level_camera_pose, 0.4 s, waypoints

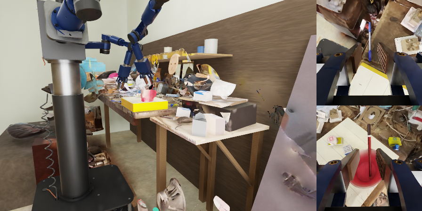R -61 78 1280, 25 77 59, 92 0 -39, 29. L -299 133 1482, -32 92 24, 61 1 80, 28. Camera 261, 0 18 98, 100 0 0
R485520570525577559592500461029 L425533621468592524561501580028

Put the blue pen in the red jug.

R484508568525577559592500461030 L425533621468592524561501580030
